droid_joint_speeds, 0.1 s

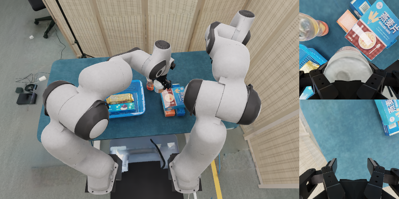R joints 41 9 -65 -110 9 114 123, 537 -460 309, 0 0 -100, 28 96 0, 60. L joints -25 6 -14 -120 0 125 -46, 433 -101 231, -2 -1 -100, -61 -79 2, 68. Camera -120 -35 1100, 47 -1 -89, -1 -100 0

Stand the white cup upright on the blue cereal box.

[0.00, 0.00, 0.00, 0.00, 0.00, 0.00, 0.00, 0.29, -0.16, 0.23, -0.07, 0.18, 0.10, 0.03, -0.17, 0.20]
